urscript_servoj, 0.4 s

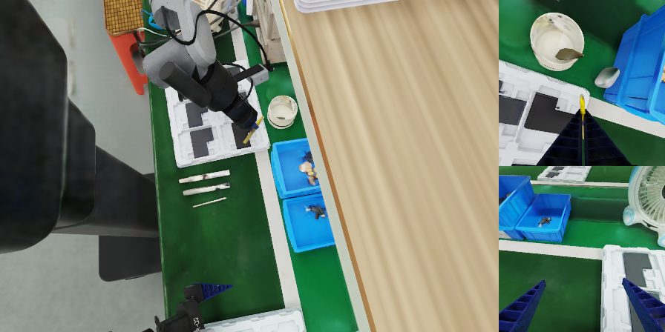R joints 52 -43 -4 -136 -26 16 -79, 243 -332 139, 82 11 -56, 14 -99 0, 103. L joints -55 53 -76 -123 24 72 -30, 366 95 93, 52 -12 -85, 35 -88 34, 5. Camera 295 -197 707, 5 28 -96, 98 -18 0
servoj([0.9066, -0.7592, -0.0640, -2.3815, -0.4568, 0.2717, -1.3861]) # right
rq_move(0) # right
servoj([-0.9647, 0.9165, -1.3332, -2.1429, 0.4186, 1.2499, -0.5282]) # left
rq_move(242) # left

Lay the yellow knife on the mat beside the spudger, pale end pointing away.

servoj([-1.0210, 0.7788, -1.3926, -2.0861, 0.5721, 1.0939, -0.3059]) # left
rq_move(255) # left
